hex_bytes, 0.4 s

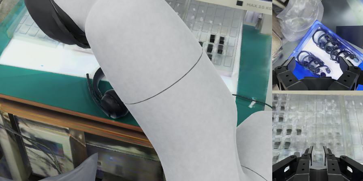R 11 790 877, 14 87 48, 96 0 -27, 20. L -461 562 319, -1 100 2, 50 2 -87, 85. Camera 874, 0 76 65, 100 0 0

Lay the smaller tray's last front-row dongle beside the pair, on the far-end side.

81EAD780C82489D7CDC48800800800800800800004
